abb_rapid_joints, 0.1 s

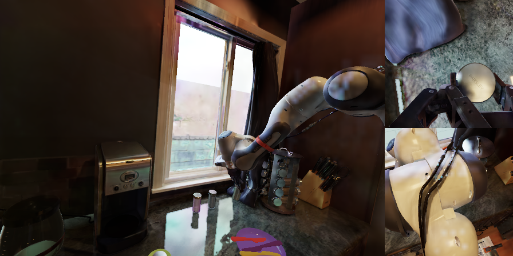R joints -11 18 12 -117 -45 130 -43, 596 -82 139, 5 -48 -88, -96 22 -18, 45. Camera 41 577 528, 86 -51 -10, -50 -86 8
MoveAbsJ [-10.9,18.4,12.4,-117.2,-44.5,130.2,-42.7], vmax, fine, tool0;
g_MoveTo 44.8;

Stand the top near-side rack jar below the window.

MoveAbsJ [-9.2,30.6,13.5,-102.1,-43.1,121.5,-54.7], vmax, fine, tool0;
g_MoveTo 5.1;
